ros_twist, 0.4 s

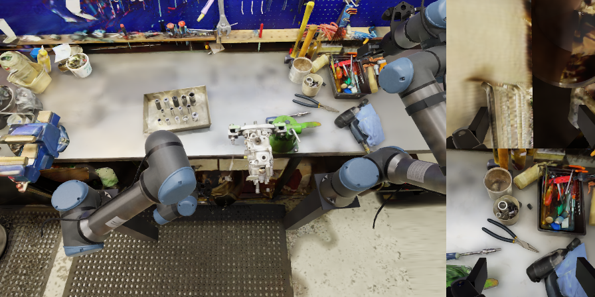R 368 -579 411, 47 -1 -88, 2 -100 2, 88. L 179 120 -159, 71 -3 -71, -71 4 -71, 88. Camera -278 -10 1069, 44 -2 -90, -7 -100 -1

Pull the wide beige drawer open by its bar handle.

right_twist: {linear: {x: 0.000, y: 0.000, z: 0.000}, angular: {x: 0.00, y: 0.00, z: 0.00}}
right_gripper: {position: 0.088}
left_twist: {linear: {x: 0.001, y: 0.000, z: -0.005}, angular: {x: 0.00, y: 0.00, z: 0.00}}
left_gripper: {position: 0.088}
